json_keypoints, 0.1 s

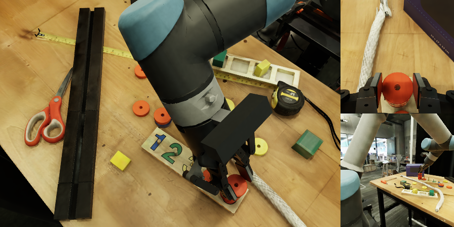R 632 134 88, -4 61 -79, 100 6 0, 33. Camera 780 149 538, -30 -35 -89, -75 67 -1
{"arm": {"points": [636.5, 60.4, 182.7, 605.7, 132.2, 87.8, 658.5, 135.3, 87.8]}}

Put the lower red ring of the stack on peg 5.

{"arm": {"points": [636.6, 60.4, 179.8, 612.3, 132.6, 84.9, 652.3, 134.9, 84.9]}}
